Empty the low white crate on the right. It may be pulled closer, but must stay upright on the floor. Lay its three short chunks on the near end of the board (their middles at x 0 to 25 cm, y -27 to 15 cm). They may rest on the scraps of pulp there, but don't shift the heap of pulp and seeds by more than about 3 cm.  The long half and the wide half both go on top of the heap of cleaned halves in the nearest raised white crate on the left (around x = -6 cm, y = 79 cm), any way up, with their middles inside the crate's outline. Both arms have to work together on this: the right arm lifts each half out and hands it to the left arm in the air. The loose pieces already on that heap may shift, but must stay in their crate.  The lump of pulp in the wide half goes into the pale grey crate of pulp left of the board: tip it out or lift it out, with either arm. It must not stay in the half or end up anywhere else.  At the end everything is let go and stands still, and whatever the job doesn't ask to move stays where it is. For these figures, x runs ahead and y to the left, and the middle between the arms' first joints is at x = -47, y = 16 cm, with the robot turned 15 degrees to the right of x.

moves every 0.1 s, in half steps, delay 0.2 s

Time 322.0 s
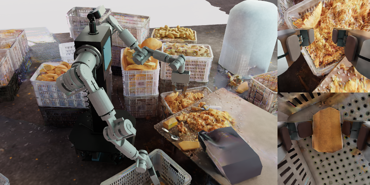C535 R538911534529595512524505403056e463739497 L593819717508594534598500478063e513721720

R500478496
R502476498
R500478498 L500500500500500500505
R500480498
R500482496
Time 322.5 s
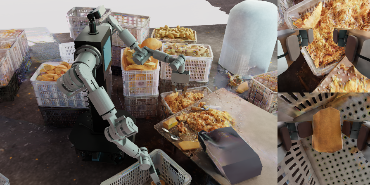C535 R538905534530595513525505403056e466735492 L593819717508594534598500478063e513721720

R500490498
L500500500500500500505
hold
hold
hold
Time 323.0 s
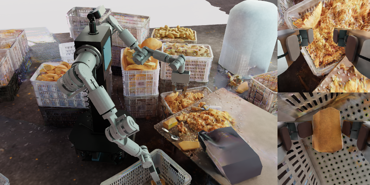C535 R538903534530595513525505403056e467732490 L593819717508594534598500478062e513721720

hold
hold
hold
hold
hold
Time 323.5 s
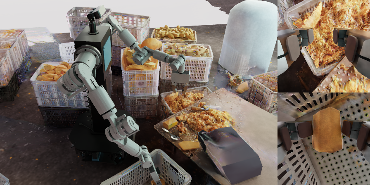C535 R538903534530595513525505403056e467732490 L593819717508594534598500478057e513721720

hold
hold
hold
hold
hold
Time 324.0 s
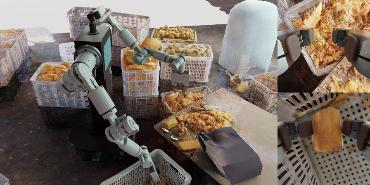C535 R538903534530595513525505403056e467732490 L593819717508594534598500478059e513721720

hold
hold
hold
hold
hold
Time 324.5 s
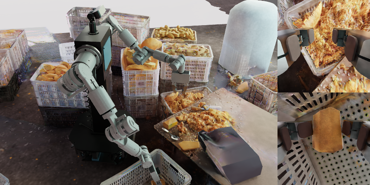C535 R538903534530595513525505403055e467732490 L593819717508594534598500478063e513721720

hold
hold
L500500500500500500505
hold
hold
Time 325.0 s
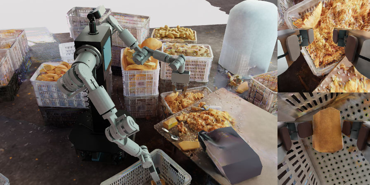C535 R538903534530595513525505403055e467732490 L593819717508594534598500478063e513721720

hold
hold
hold
hold
hold
